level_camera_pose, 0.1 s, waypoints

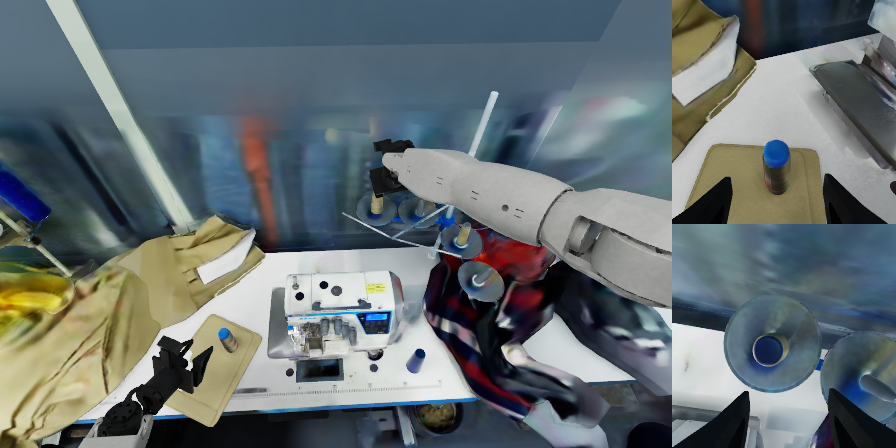R 141 625 676, -1 86 52, 97 -11 21, 48. L -330 808 303, 32 41 85, 94 0 -35, 55. Base. Camera 1001, 0 75 66, 100 0 0
R535656419499586552597489521048 L418702326532541585594500465055 B500500500

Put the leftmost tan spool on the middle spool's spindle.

R532660423501585553598489516049 L418702326531542585594499466056
